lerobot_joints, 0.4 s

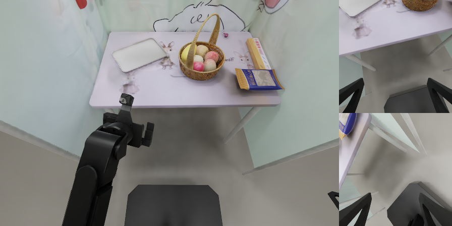R joints 44 2 -51 -120 -63 -8 58, 201 -436 171, 62 -6 -78, -67 -56 -49, 74. L joints -14 -4 -10 125 2 -4 -65, 433 133 209, 69 -18 -71, -25 -97 0, 99. Torso joints 13. Base. Camera 218 24 648, 50 0 -87, 0 -100 0
{"right_j1.pos": 44.1, "right_j2.pos": 2.3, "right_j3.pos": -50.5, "right_j4.pos": -119.7, "right_j5.pos": -63.4, "right_j6.pos": -8.1, "right_j7.pos": 58.2, "right_grip.pos": 74, "left_j1.pos": -14.0, "left_j2.pos": -3.5, "left_j3.pos": -9.8, "left_j4.pos": 124.6, "left_j5.pos": 2.2, "left_j6.pos": -3.8, "left_j7.pos": -65.2, "left_grip.pos": 99, "t1.pos": 12.7, "forward.pos": 0.0, "left.pos": 0.0, "turn_left.pos": 0.0}

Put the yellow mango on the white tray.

{"right_j1.pos": 44.1, "right_j2.pos": 2.3, "right_j3.pos": -50.5, "right_j4.pos": -119.7, "right_j5.pos": -63.4, "right_j6.pos": -8.1, "right_j7.pos": 58.2, "right_grip.pos": 73, "left_j1.pos": -14.0, "left_j2.pos": -3.5, "left_j3.pos": -9.8, "left_j4.pos": 124.6, "left_j5.pos": 2.2, "left_j6.pos": -3.8, "left_j7.pos": -65.2, "left_grip.pos": 99, "t1.pos": 12.7, "forward.pos": 19.1, "left.pos": -5.6, "turn_left.pos": 1.6}
